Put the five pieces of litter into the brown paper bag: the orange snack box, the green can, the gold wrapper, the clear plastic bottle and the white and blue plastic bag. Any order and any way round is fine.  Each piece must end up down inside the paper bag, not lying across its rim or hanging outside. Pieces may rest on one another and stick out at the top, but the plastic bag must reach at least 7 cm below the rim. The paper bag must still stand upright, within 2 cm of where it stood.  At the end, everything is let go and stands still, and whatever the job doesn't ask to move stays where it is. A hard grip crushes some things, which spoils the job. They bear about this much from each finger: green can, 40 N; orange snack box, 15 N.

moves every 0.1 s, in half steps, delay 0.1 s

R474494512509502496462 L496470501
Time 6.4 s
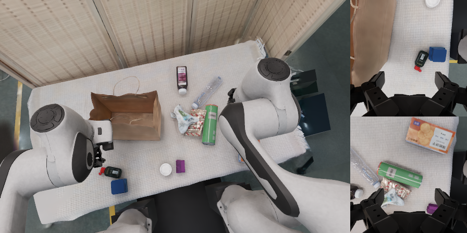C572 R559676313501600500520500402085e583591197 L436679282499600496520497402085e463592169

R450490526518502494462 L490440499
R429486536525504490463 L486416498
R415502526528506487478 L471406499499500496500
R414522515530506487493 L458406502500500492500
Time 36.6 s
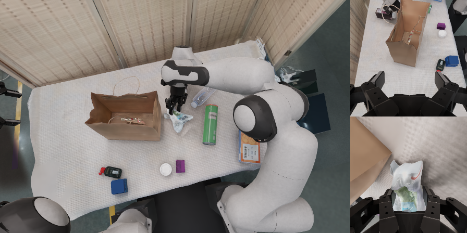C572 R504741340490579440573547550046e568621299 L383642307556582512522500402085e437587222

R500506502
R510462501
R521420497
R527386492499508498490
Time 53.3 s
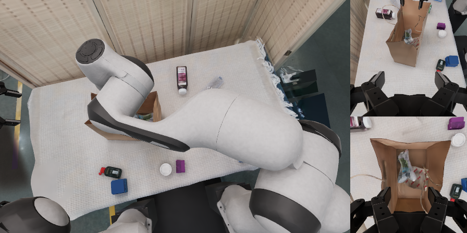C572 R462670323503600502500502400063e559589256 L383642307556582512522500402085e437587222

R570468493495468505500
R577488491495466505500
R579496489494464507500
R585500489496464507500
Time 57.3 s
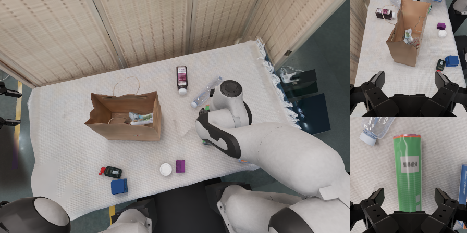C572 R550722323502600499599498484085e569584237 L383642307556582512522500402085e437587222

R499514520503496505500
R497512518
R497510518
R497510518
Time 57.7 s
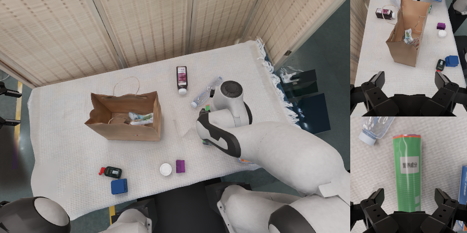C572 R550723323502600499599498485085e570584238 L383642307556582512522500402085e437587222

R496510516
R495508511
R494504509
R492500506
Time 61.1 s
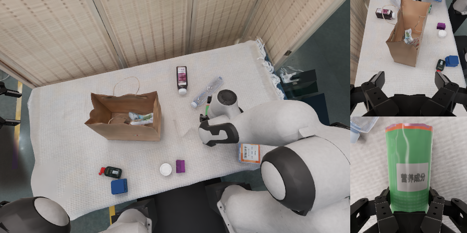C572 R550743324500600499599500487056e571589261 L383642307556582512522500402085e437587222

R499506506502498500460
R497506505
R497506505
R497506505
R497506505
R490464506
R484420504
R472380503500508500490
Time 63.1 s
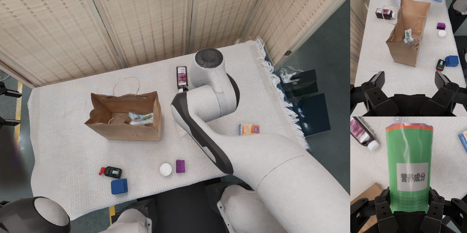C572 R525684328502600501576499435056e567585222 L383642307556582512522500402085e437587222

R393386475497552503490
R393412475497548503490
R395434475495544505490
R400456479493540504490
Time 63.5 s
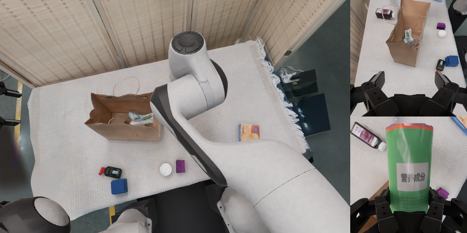C572 R509666326502600504555502416056e565585221 L383642307556582512522500402085e437587222

R401476483490538506490
R399488484490536506490
R396494486491534504490
R396500486491532502490
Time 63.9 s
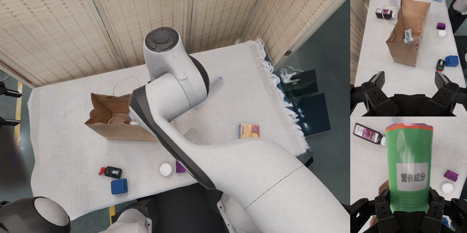C572 R494663325500600503537503407056e563585225 L383642307556582512522500402085e437587222

R398502486492530500490
R402506489492530498490
R403506492494530499490
R403508492494530499490
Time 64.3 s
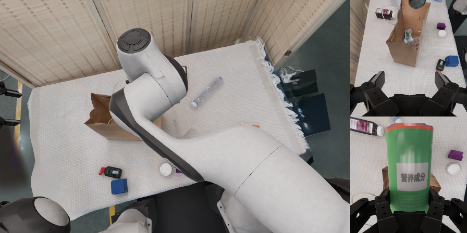C572 R481663323499600502524502403056e562585233 L383642307556582512522500402085e437587222

R407506493494526499490
R427504494494518499490
R436504492494516499490
R447502491495514497490
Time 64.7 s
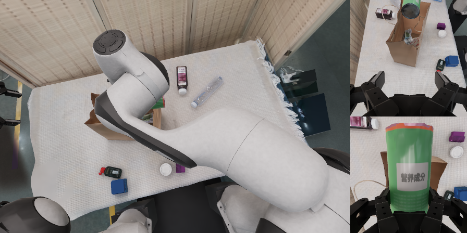C572 R468665323498600502510502401056e560586245 L383642307556582512522500402085e437587222

R452502486495512495490
R455500482497510495490
R461498482497508495490
R469498484497506495490
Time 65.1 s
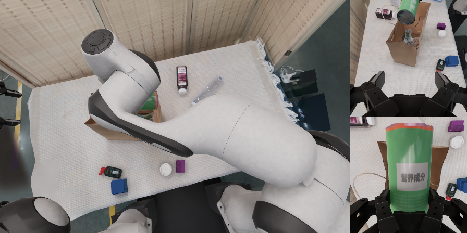C572 R462666323498600501502501400056e559588252 L383642307556582512522500402085e437587222

R475496485497504495490
R477496486497504495490
R477496486497504495490
R477496486497504495490
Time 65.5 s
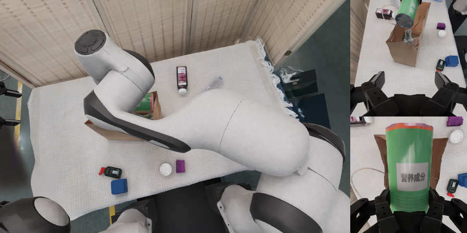C572 R458666323498600501499501400056e558589256 L383642307556582512522500402085e437587222

R481496485
R487496486
R493496486
R497494487e493500496
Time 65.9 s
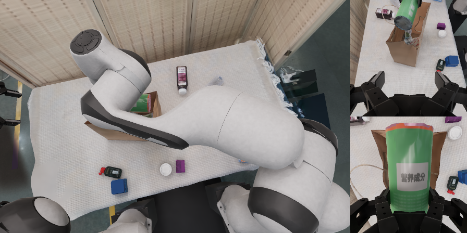C572 R456666323498600500497500400056e558590258 L383642307556582512522500402085e437587222

R499494487
R500494485
R500492485
R500494492
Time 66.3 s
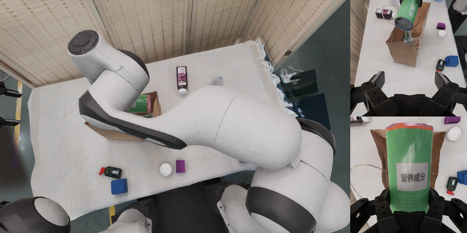C572 R456666322500600499497499400056e557590258 L383642307556582512522500402085e437587222

R502496499
R504498501
R503500503
hold
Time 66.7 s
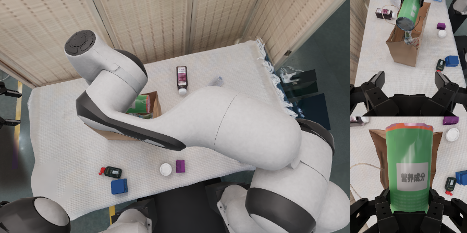C572 R455665321500600499497499400056e556590258 L383642307556582512522500402085e437587222

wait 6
R502530500
R501560502
R501574502
R500594502
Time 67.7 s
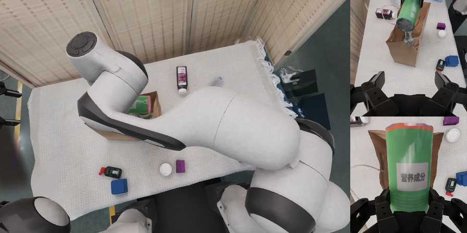C572 R456668321501600499497499400056e556591258 L383642307556582512522500402085e437587222

R496604501
R493596502
R493598502
R493600502
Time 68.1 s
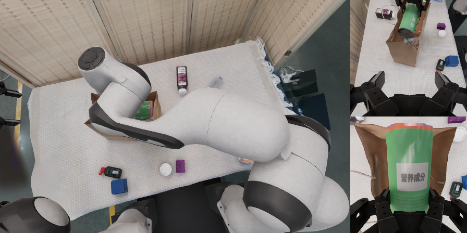C572 R457681321502600499498499400056e556592261 L383642307556582512522500402085e437587222

R493590502
R494594500
R494596500
R494590500
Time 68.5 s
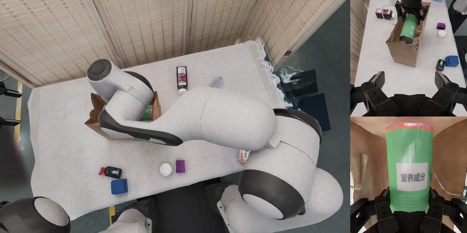C572 R457694321502600499498499400056e555594265 L383642307556582512522500402085e437587222

R494584500
R494574500
R494564500
R494554500
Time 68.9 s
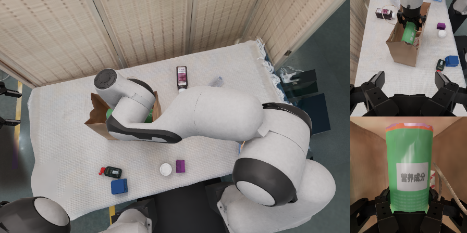C572 R457705321502600499498499400056e553597269 L383642307556582512522500402085e437587222

R494544500
R494534500
R493530502
R493528502
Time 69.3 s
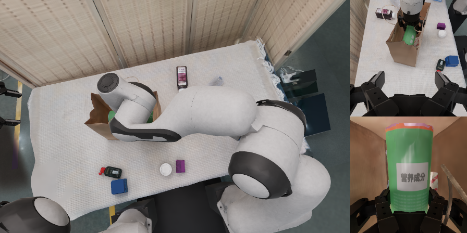C572 R457710321502600499498499400056e552599272 L383642307556582512522500402085e437587222

R494530500e493506504
R496530501e493506504
R496528499
R496522499
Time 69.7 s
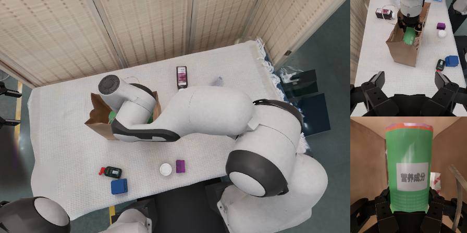C572 R456713322502600499498499400056e551599273 L383642307556582512522500402085e437587222

R496516499
R496514499501502504514
R496514499501502504510
R496512499501502504510
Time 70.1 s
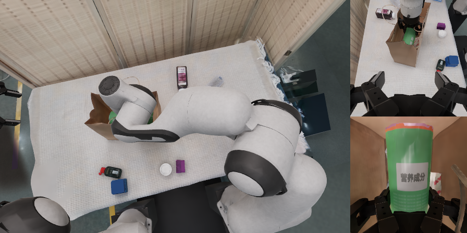C572 R456714322502600500498500400058e551599273 L383642307556582512522500402085e437587222

R498512500499500504505
R500508500
hold
hold
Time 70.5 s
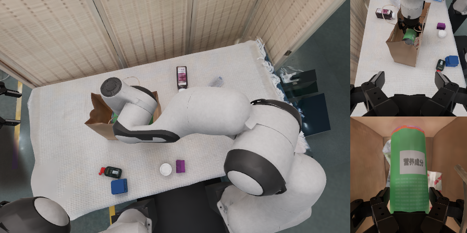C572 R456716321500600500497500400066e551600273 L383642307556582512522500402085e437587222

hold
R501496502
hold
hold
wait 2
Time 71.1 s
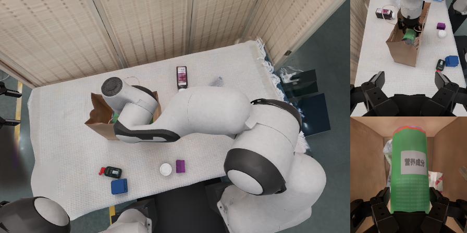C572 R456716322500600499497499400066e551600273 L383642307556582512522500402085e437587222

hold
hold
hold
hold
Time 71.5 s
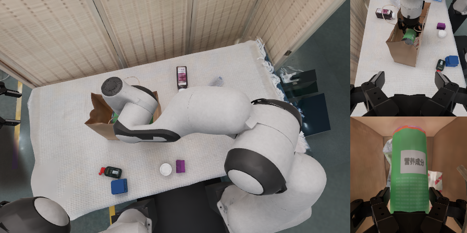C572 R456715321500600499497499400066e551600273 L383642307556582512522500402085e437587222

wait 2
R502456500
R502412499
R502370499
R505340495
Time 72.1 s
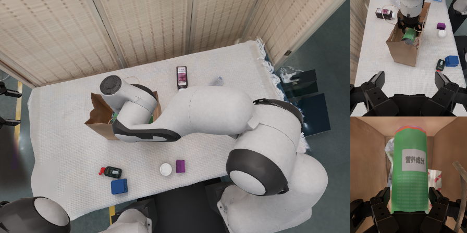C572 R455711322499600500498500400066e552599272 L383642307556582512522500402085e437587222

R508330492
R513332489
R531346493
R546360499
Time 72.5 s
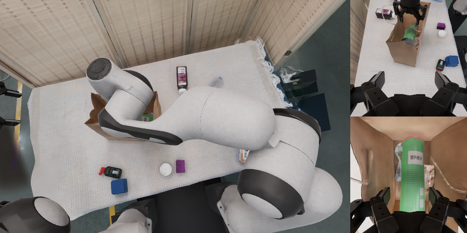C572 R456688324500600502498502400066e555593264 L383642307556582512522500402085e437587222

R564390508496496501500
R575414513496488501500
R576436511494484500500
R580458510494482500500
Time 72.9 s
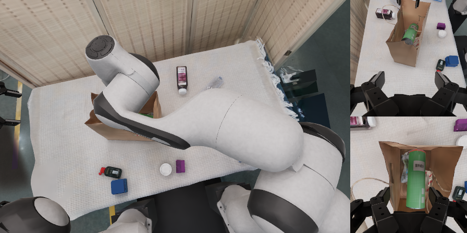C572 R464672328501600502502502400066e559589255 L383642307556582512522500402085e437587222

R586472510493482502500
R586482510495484503500
R593488509495486503500
R595490510498486501500
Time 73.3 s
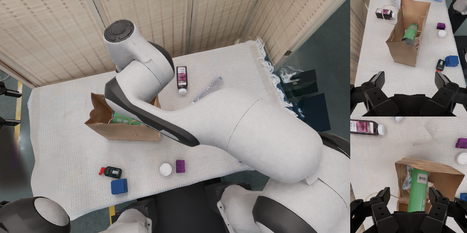C572 R478668334501600500513500401066e561587250 L383642307556582512522500402085e437587222

R589492508498486501500
R588498510499486504500
R586502512499484506500
R581506513499484506500
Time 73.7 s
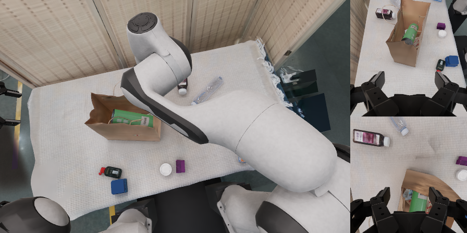C572 R491669339503600500522499403066e563586246 L383642307556582512522500402085e437587222

R579514516499484506519
R576520517500484506519
R568524515500486508518
R568532517500486508506
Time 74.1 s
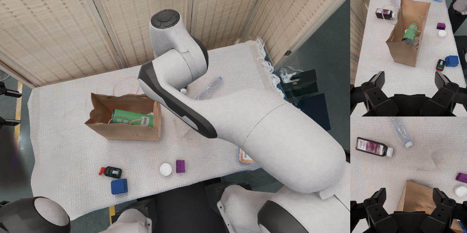C572 R503672344504600500531499405082e565585245 L383642307556582512522500402085e437587222

R565536519500484508500
R562538518500484508500
R557546521500484508500
R552552522500486506500
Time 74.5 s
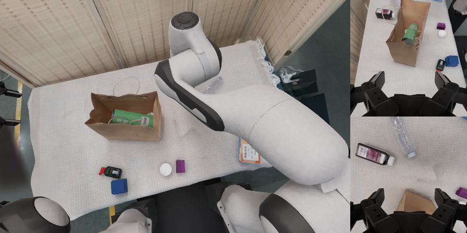C572 R514679349503600500539499408085e566585246 L383642307556582512522500402085e437587222

R545556524499486506500
R543564527499484506500
R543570534499484506500
R544570538499484504500
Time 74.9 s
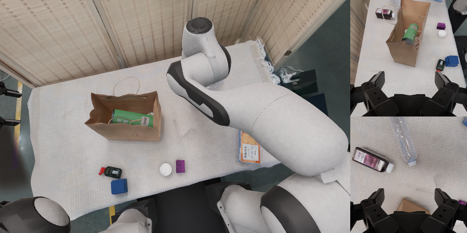C572 R522687352502600500546499411085e567586248 L383642307556582512522500402085e437587222

R549572541500484502500
R549574541500484502500
R547570541501484502500
R547572541501484502500
